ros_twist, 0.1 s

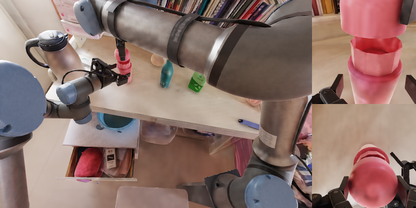R 661 -56 183, 0 0 -100, -100 0 0, 68. L 650 -52 91, 61 -72 -32, -77 -64 0, 88. Camera 114 -38 655, 47 -20 -86, -24 -97 10

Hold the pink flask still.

right_twist: {linear: {x: -0.004, y: -0.005, z: -0.017}, angular: {x: 0.00, y: 0.00, z: 0.00}}
right_gripper: {position: 0.028}
left_twist: {linear: {x: 0.009, y: -0.008, z: -0.004}, angular: {x: 0.00, y: 0.00, z: 0.00}}
left_gripper: {position: 0.083}
